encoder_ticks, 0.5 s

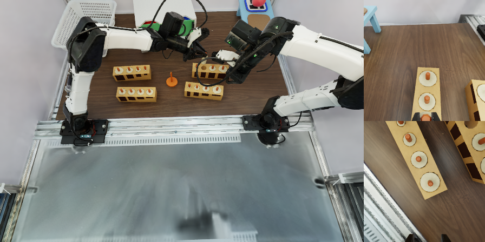R joints 55 65 61 -72 -1 0, 124 -223 171, 13 20 -97, 82 -57 -1, 23. L joints -54 127 94 2 34 19, 282 -135 140, -2 -90 -43, -100 3 0, 9. Camera -291 -23 746, 39 -1 -92, -3 -100 0
2677,2784,2745,1229,2039,2052,23,1438,3489,3113,2065,2432,2261,9

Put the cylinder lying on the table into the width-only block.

2677,2784,2746,1229,2039,2052,24,1443,3515,3078,2147,2457,2251,0
